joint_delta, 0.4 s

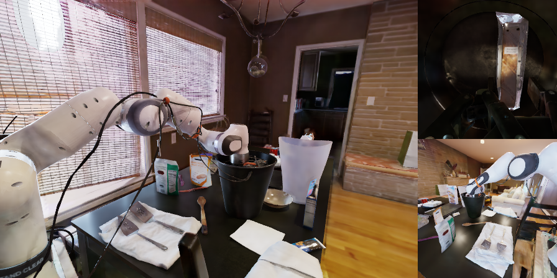R joints -3 56 -4 -67 0 124 -97, 764 -86 82, 3 -6 -100, -100 -5 -2, 45. Camera 19 -610 556, 69 69 -21, 71 -71 1

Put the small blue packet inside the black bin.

R498400497525495374482502
